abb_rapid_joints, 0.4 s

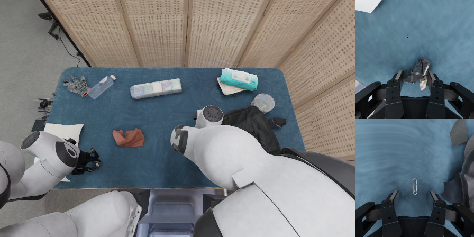R joints 74 16 -43 -155 41 163 -56, 356 -102 21, 0 0 -100, 7 -100 0, 50. L joints 31 -1 14 -171 -5 156 -51, 176 422 23, -14 -20 -97, 83 -55 -1, 40. Camera 134 2 851, 36 2 -93, 8 -100 0
T_ROB_R: MoveAbsJ [74.1,15.8,-42.9,-155.1,40.6,162.8,-56.2], vmax, fine, tool0;
T_ROB_R: g_MoveTo 49.7;
T_ROB_L: MoveAbsJ [30.8,-1.3,14.5,-171.3,-5.3,155.8,-51.3], vmax, fine, tool0;
T_ROB_L: g_MoveTo 40.2;

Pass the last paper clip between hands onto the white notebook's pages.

T_ROB_R: MoveAbsJ [74.1,16.6,-42.7,-154.7,41.2,162.9,-57.0], vmax, fine, tool0;
T_ROB_R: g_MoveTo 49.9;
T_ROB_L: MoveAbsJ [30.8,-1.5,14.4,-171.3,-5.3,155.6,-51.3], vmax, fine, tool0;
T_ROB_L: g_MoveTo 40.5;
